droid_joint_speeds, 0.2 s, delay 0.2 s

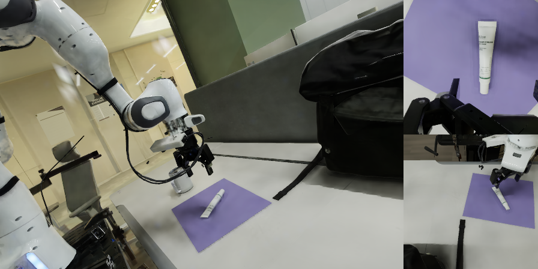R joints -8 22 5 -139 -4 161 -22, 485 -23 128, 0 0 -100, -36 93 0, 88. Camera 179 -702 403, 47 86 -19, 77 -51 -39

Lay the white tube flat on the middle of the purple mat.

done
